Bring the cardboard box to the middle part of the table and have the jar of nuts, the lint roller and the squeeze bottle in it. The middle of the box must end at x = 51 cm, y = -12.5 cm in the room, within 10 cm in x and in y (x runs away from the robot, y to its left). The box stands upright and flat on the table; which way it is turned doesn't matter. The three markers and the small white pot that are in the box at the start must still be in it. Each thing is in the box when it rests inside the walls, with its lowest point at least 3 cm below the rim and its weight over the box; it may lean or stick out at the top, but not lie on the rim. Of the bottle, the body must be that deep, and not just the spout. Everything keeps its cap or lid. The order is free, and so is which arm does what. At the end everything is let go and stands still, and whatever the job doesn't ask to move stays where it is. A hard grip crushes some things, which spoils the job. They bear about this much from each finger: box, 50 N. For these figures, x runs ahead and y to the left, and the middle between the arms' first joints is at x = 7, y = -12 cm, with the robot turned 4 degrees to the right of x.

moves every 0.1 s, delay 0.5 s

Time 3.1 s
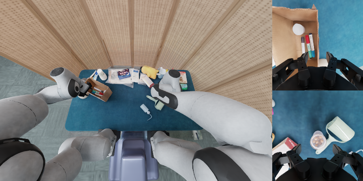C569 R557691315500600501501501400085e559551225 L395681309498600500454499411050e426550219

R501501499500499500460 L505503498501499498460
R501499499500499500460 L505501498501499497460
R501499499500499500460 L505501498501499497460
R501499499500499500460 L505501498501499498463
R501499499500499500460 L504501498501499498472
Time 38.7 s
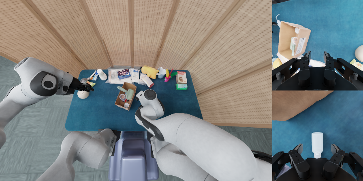C569 R522695283500600500575501566078e558550210 L413648303533594501406533499036e409558188

hold
R499499502
R499499502
R499499502
R499499501
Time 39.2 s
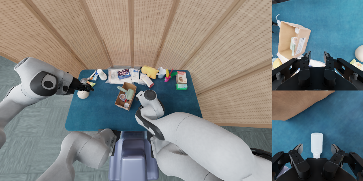C569 R522696283500600500574500567078e558550211 L413648303533594501406533499036e409558188

R499505501
R499510500
R500525499
R500538498
R501545497
R501548496
R501542496
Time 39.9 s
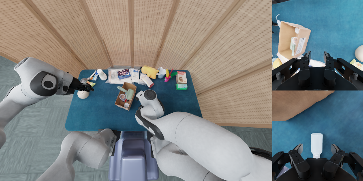C569 R522696284500600500575500567078e557550213 L413648303533594501406533499036e409558188

R500534498
R499525500
R498518502
R499511503
R499506502
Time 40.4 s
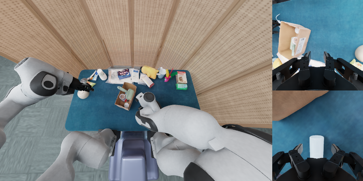C569 R522707283500600501575500567078e551552225 L413648303533594501406533499036e409558188

R499502502500501500460
R500500501500501500460
R500500501500500500460
R500500500500500500460
R500500500500500500460
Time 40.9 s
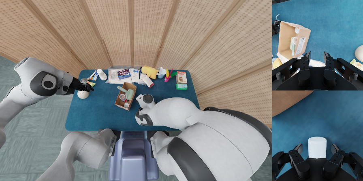C569 R522716283500600500575500567078e546555235 L413648303533594501406533499036e409558188

R500500500500500500460
R500500500500500500460
R500500500500500500460
R500500500500500500460
hold
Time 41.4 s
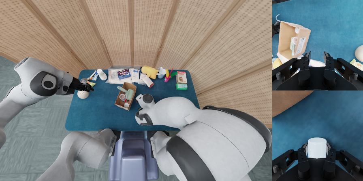C569 R522716283500600500575500566043e546556236 L413648303533594501406533499036e409558188

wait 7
R501493500
R501487500
R500467500500502500490
R500448500499503500490
R497426504499514499490
R493410507499524499490
R486407514499534499490
R480410519499539499490
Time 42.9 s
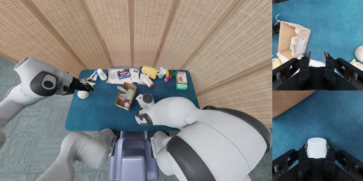C569 R522715284500600500575500566042e548555232 L413648303533594501406533499036e409558188

R471423528498542499490
R464436535497543499490
R455454546495541499490
R447468554494539499490
R443484558493534500490
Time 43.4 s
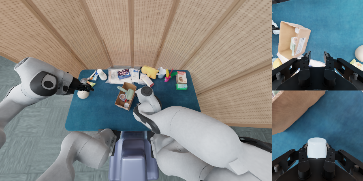C569 R518689290502600499591499542042e555550216 L413648303533594501406533499036e409558188

R442496559492530500490
R448504552492524500490
R455505545493520500490
R467503532494514500490
R476500521495509500490
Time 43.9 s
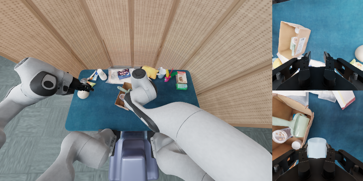C569 R505670305502600500600498497042e555550214 L413648303533594501406533499036e409558188

R485496510496505500490
R490494502497502500490
R494492497
R496492494
R496493493
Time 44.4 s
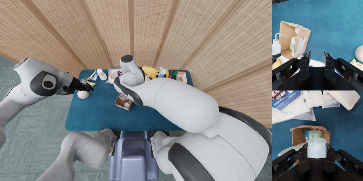C569 R489672324501600495595498468042e545555235 L413648303533594501406533499036e409558188

R497493493
R497494494
R499495496
R500496497
R501498498
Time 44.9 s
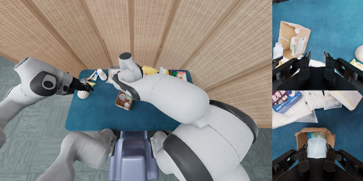C569 R487672326501600494594497466042e544557238 L413648303533594501406533499036e409558188

R501498498
R500499498
R500499498
R500499497
R500499497
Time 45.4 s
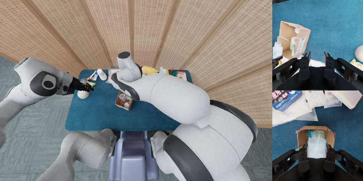C569 R486670325501600492594496466042e544557238 L413648303533594501406533499036e409558188

R500500498
R501500498
R501501498
R501501498
hold
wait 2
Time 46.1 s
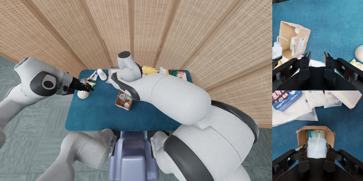C569 R486670325501600492594497466042e544557238 L413648303533594501406533499036e409558188

R500506501
R500511501502499499490
R499526502
R497539505504500499490
R496546507504500499490
R495549509503500499490
R496542508
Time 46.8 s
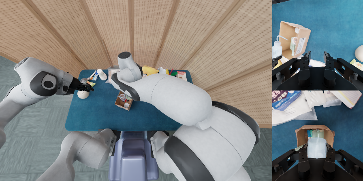C569 R487670324501600491594496466042e544557238 L413648303533594501406533499036e409558188

R496535508503500498490
R497526507503500498490
R498521507503500498490
R497515507503501498490
R497511507503501498490
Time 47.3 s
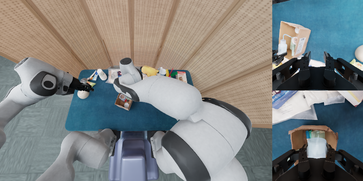C569 R487682323500600492594497466042e543558241 L413648303533594501406533499036e409558188

R497509508503501499490
R497508508503501499490
R497508508503501499514
R497508508503501498514
R497507506502500498514
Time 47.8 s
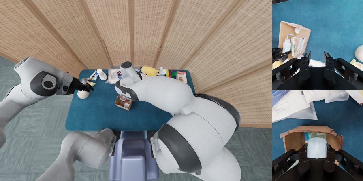C569 R487688322501600492594497467042e541560244 L413648303533594501406533499036e409558188

R497506505501500499508
R498503504
R500502504
R500500504
R500499503
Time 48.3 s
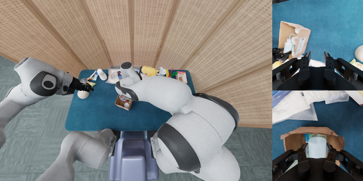C569 R487689323501600494594497466056e541560245 L413648303533594501406533499036e409558188

R499499502
hold
hold
hold
hold
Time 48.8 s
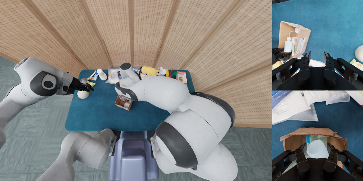C569 R487690324502600494594497466056e540561246 L413648303533594501406533499036e409558188

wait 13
R501494499
R501489500
R501473500
R501459499
R503441494501500501528
R506430488501500501528
R513429471502500502525
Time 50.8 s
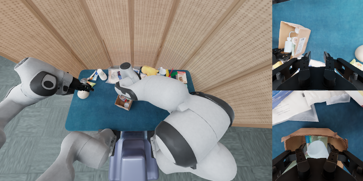C569 R486690324502600494594496466056e541561245 L413648303533594501406533499036e409558188

R520434457503500503516
R526445447503499503508
R530456441503499503500
R529467445503499503500
R526474452502499503500
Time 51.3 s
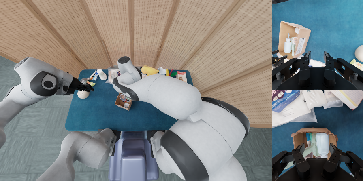C569 R487672324503600495594495466077e544557236 L413648303533594501406533499036e409558188

R519483462502499502500
R514489471
R508496481
R504500486
R502503490
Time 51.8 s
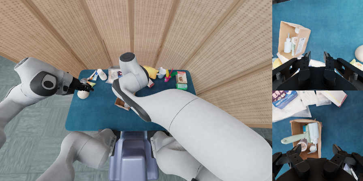C569 R495654310502600498594498466085e552551217 L413648303533594501406533499036e409558188

R501504492
R500503493
R500502493
R500502494
R501501496
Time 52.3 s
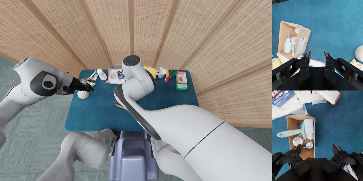C569 R498650304502600500594498465085e556550207 L413648303533594501406533499036e409558188

hold
hold
R500500504
R500500504
R499501503
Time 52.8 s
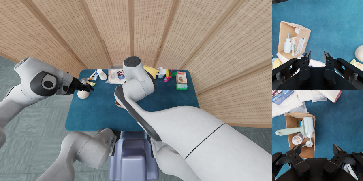C569 R498651302501600498594499466085e557550206 L413648303533594501406533499036e409558188

R499501502
hold
hold
hold
hold
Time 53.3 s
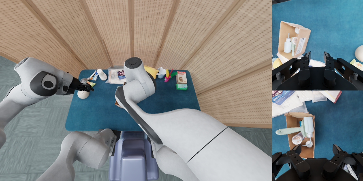C569 R499651302500600500594500466085e557550205 L413648303533594501406533499036e409558188

hold
hold
hold
hold
hold
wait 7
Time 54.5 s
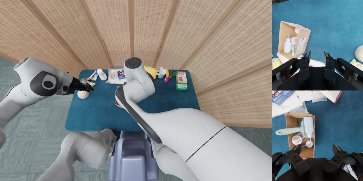C569 R498652302500600500594500466085e557550205 L413648303533594501406533499036e409558188

hold
hold
hold
hold
hold
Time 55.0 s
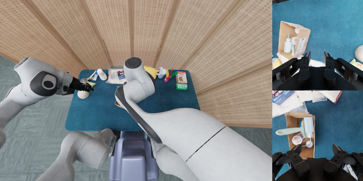C569 R498651302500600500594500466085e557550205 L413648303533594501406533499036e409558188

hold
hold
hold
hold
hold
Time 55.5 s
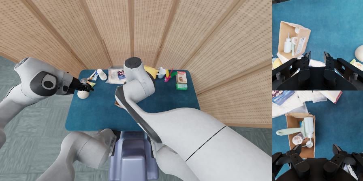C569 R498651303500600500594500466085e557550206 L413648303533594501406533499036e409558188

done
